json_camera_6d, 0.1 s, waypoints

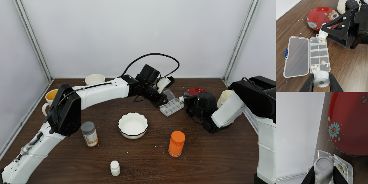R 246 37 884, -21 -37 90, 21 89 41, 28. L 124 38 819, 64 28 71, 50 55 -67, 24. Camera 648, 0 -78 -63
{"right": {"position": [0.246, 0.037, 0.884], "rotation": [0.954, -0.277, 0.111, 0.209, 0.887, 0.412], "gripper": 0.028}, "left": {"position": [0.124, 0.038, 0.819], "rotation": [0.580, -0.786, -0.213, 0.499, 0.550, -0.670], "gripper": 0.024}}

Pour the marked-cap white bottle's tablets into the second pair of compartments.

{"right": {"position": [0.245, 0.039, 0.885], "rotation": [0.955, -0.274, 0.109, 0.207, 0.887, 0.414], "gripper": 0.000}, "left": {"position": [0.124, 0.038, 0.818], "rotation": [0.576, -0.792, -0.204, 0.505, 0.541, -0.672], "gripper": 0.000}}
